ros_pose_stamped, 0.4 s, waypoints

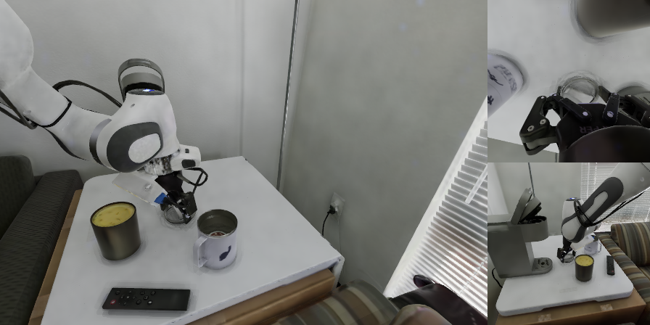R 745 111 12, 11 0 -99, 1 100 0, 88. Camera 408 -302 442, 77 46 -45, 54 -84 5
pose: {position: {x: 0.7449, y: 0.1108, z: 0.0121}, orientation: {x: 0.003, y: 0.998, z: 0.001, w: 0.056}}
gripper: {position: 0.0876}

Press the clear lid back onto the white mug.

pose: {position: {x: 0.7419, y: 0.0970, z: 0.1321}, orientation: {x: 0.002, y: 0.996, z: -0.002, w: 0.091}}
gripper: {position: 0.0484}
